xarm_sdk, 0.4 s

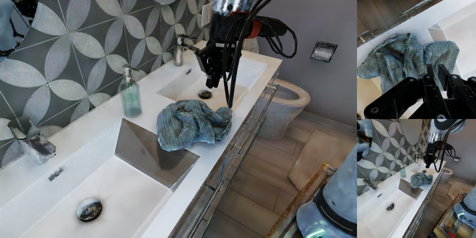R 381 104 220, -2 19 -98, 19 96 19, 11. Camera 61 493 518, 58 -49 -65, -64 -77 1
arm.set_servo_cartesian([381.0, 104.1, 219.5, 169.2, -3.4, 169.8])
arm.set_gripper_position(107)

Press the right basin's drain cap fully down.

arm.set_servo_cartesian([415.6, 50.4, 208.2, 170.3, 2.1, 172.7])
arm.set_gripper_position(3)
